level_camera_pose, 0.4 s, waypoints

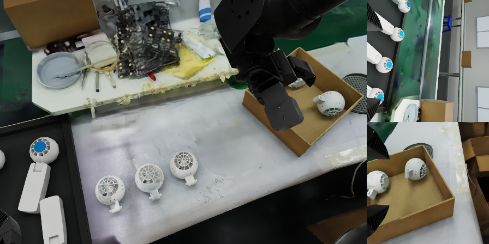R 237 597 408, 60 77 22, -75 64 -18, 69. L -334 500 109, -52 27 81, 85 2 53, 94. Camera 730, 0 88 48, 100 0 0
R559649352560577522425564482069 L416625277448527581585502553094

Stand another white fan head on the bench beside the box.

R576642353567571523432570480069
